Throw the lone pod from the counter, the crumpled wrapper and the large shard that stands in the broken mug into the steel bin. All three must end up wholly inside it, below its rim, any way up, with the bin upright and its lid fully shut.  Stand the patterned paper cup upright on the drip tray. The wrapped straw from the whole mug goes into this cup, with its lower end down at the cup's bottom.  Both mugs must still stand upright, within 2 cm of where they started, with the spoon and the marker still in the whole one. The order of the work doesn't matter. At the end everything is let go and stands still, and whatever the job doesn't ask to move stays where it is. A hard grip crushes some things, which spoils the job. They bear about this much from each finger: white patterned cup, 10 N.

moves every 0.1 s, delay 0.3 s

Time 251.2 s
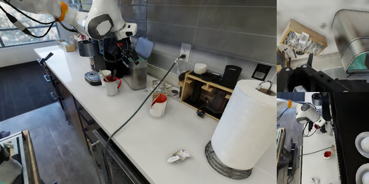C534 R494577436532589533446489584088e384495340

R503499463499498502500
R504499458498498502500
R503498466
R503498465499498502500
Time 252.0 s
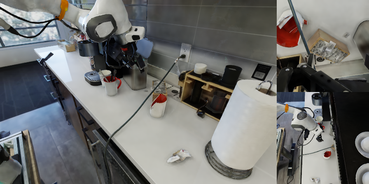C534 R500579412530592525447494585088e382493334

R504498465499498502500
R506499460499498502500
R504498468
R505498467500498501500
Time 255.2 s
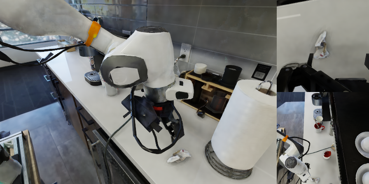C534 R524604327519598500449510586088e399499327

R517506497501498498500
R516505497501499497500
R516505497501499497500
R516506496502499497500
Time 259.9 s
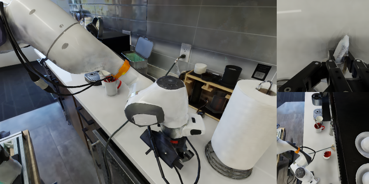C534 R538633325520598501443511581024e419515330

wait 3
R499501498
R499501498
R499501498
R499501498
R499501498
R499501498
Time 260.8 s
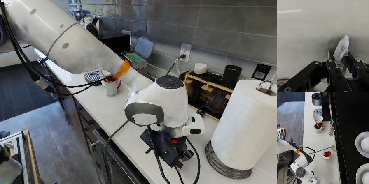C534 R538633325520598501443511581024e419515330

R499501498
R499501498
R498501498
R498501499
R498501499
hold
R497481502
R496462505
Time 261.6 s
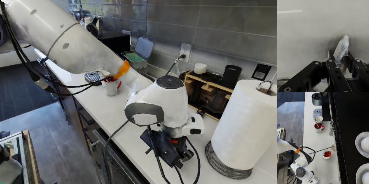C534 R538633325521598500443512581024e419515330

R494439512501501501490
R491419519503501501490
R491430518503501501490
R489427523504503501490
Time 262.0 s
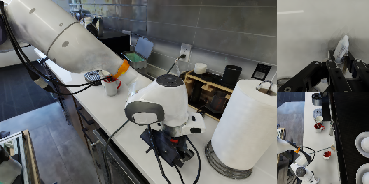C534 R538629325521598499444513581024e417513330

R486429527505505502490
R484427538506508503490
R482424547507510503490
R479428556509512503490
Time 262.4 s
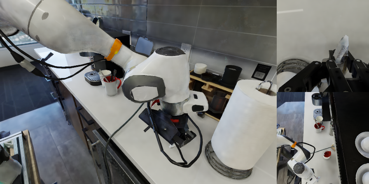C534 R536610330521598500446511584024e410506330

R477433561510514503490
R478447557510515503490
R479459553510514504490
R481467549510513504490
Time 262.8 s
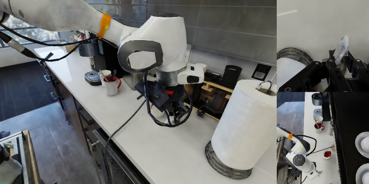C534 R532592345519598505457504590024e402502331

R485474538508510503490
R485476540509510503490
R483477544510511503490
R480476551512512504490
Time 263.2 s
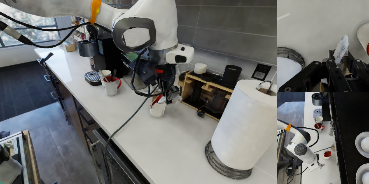C534 R527584358519598508471497596024e398499333

R482477545511510503490
R480478546511510503490
R480479547512511503490
R478479552513513504490
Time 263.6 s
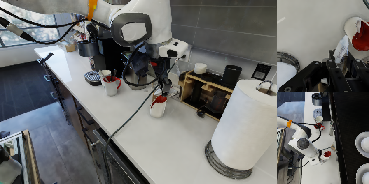C534 R525582369519598512483491598024e396499334

R481481543512510503490
R481481544512510503490
R481481546512511502490
R479480551513513502490
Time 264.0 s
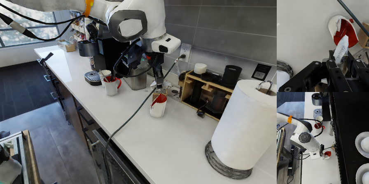C534 R521580381518597516496484599024e395498335

R481481543511510502490
R480481544512510502490
R480480545512511502490
R479480550513513502490
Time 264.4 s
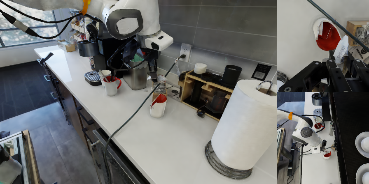C534 R517578392519596521508477597024e393498337

R480481542511510502490
R479481543512510502490
R479481544512511502490
R478480548513513503490
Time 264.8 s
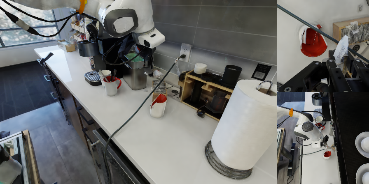C534 R514577404521595525520471593024e392498339

R480482540511510503490
R480481542511510503490
R481481543512511503490
R480481548513513503490
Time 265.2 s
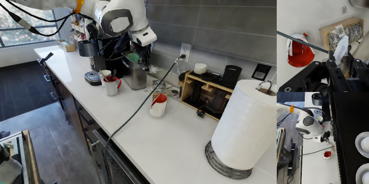C534 R510575416523593529532464588024e391497340

R482483540511510503490
R482483542511510503490
R483483543511511503490
R483483548512513503490
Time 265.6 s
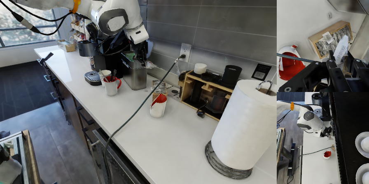C534 R506573427526591533543458580024e389497342

R485486541510510502490
R486487542509510502490
R487487543508510502490
R487486547508511502490
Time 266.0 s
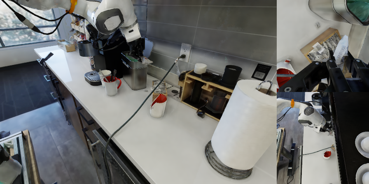C534 R502571439528588538553453571024e388498345

R490486541507508502490
R490487543506507501490
R491488545505506501490
R491488549505506501490
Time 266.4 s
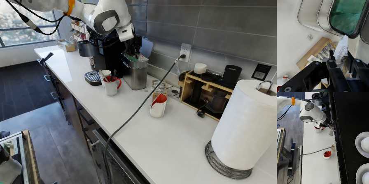C534 R497571450531586540561450561024e388499348

R493488543504504501490
R493490544503503500490
R493491546503502500490
R492492549
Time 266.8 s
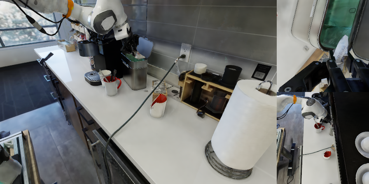C534 R493570461532585541565448556023e388501352

R494492543
R495495539
R497497533
R497497529
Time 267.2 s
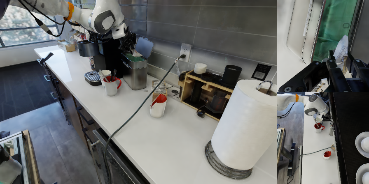C534 R489571473533584542566447554023e389504358

R497497526
R498495523
R499493516
R501493512
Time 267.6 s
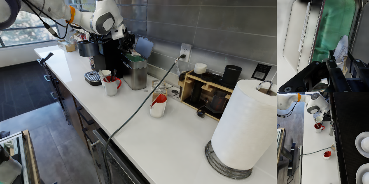C534 R488574481533584543566447554023e390508363

R501495508
R501496507
R500497508
R500497509
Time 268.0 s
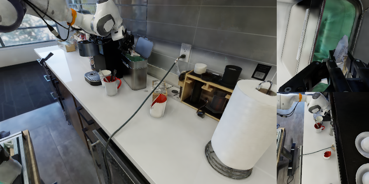C534 R487576484533584543565447554023e391510365

R500495509
R500492508501500500539
R501491507501500500539
R501489506502500500538
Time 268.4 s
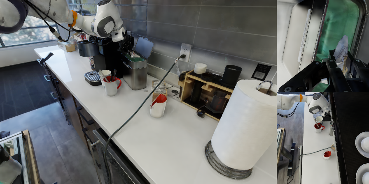C534 R487579484533585542566448554023e391511366

R501488506502500500529
R501488506502500500521
R501488505502500500512
R501490505
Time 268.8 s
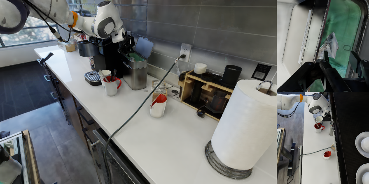C534 R487579485533585542566448554051e391511367

R500494503
R499498502
hold
R498502500
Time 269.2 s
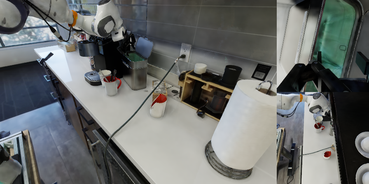C534 R487576486534584543565446553063e391511367

R498501500
R498501500
hold
hold
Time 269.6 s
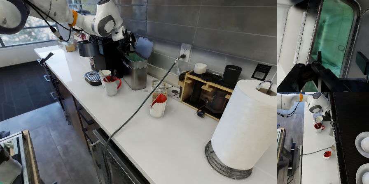C534 R488576486534584543565446553063e391511367

hold
hold
hold
R491496488
